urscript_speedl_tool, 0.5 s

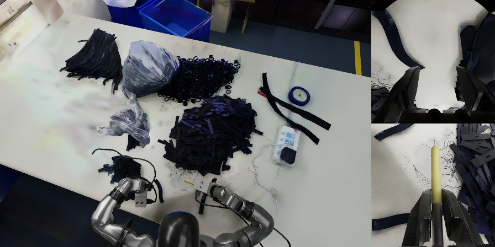R 39 990 215, -58 73 36, 37 -16 92, 12. L -216 1033 221, -2 98 17, -100 -2 4, 48. Camera 1091, -2 88 48, 100 2 0

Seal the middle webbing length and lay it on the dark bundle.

speedl(in_tool([0.000, 0.000, 0.000, 0.00, 0.00, 0.00]), a=5) # right
rq_move(255) # right
speedl(in_tool([0.023, -0.087, 0.003, -0.02, 0.03, -0.14]), a=5) # left
rq_move(82) # left
